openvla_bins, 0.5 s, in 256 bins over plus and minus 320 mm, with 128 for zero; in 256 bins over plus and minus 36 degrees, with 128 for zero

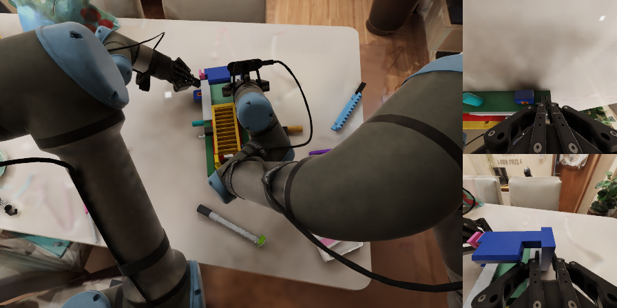R 39 -221 882, -3 -46 89, 99 -13 -3, 29. L -114 -236 954, 76 23 61, -10 -88 47, 6. Camera 758, -8 -46 -88

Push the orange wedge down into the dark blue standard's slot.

130 131 125 128 128 128 82 122 127 123 128 128 128 18
